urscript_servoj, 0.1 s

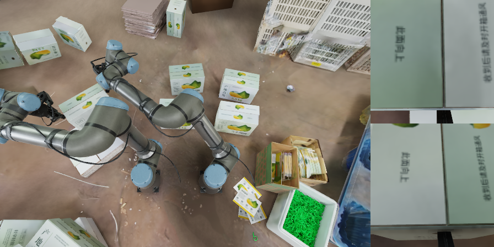R joints -37 -135 -39 -86 119 -77, 505 464 292, -30 44 -85, 75 66 8, 0. L joints -12 -103 -80 -98 75 128, 312 680 294, 23 -25 -94, -75 -66 0, 0. Camera -175 -43 1151, 46 1 -89, 1 -100 0
servoj([-0.6477, -2.3599, -0.6814, -1.4940, 2.0726, -1.3489]) # right
rq_move(254) # right
servoj([-0.2104, -1.7907, -1.3923, -1.7065, 1.3035, 2.2260]) # left
rq_move(255) # left

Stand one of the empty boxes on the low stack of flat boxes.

servoj([-0.6292, -2.3720, -0.6921, -1.4750, 2.0802, -1.3449]) # right
rq_move(255) # right
servoj([-0.1888, -1.8005, -1.4023, -1.6992, 1.3051, 2.2424]) # left
rq_move(254) # left
